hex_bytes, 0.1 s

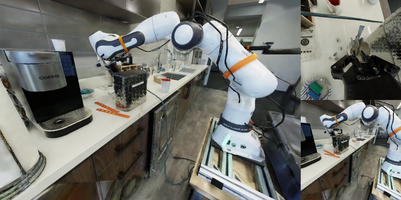R -210 243 827, 31 90 30, 72 -2 -69, 26. Camera 354, 2 40 91, 100 -5 0

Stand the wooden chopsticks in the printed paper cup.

7FC803804800800800B56
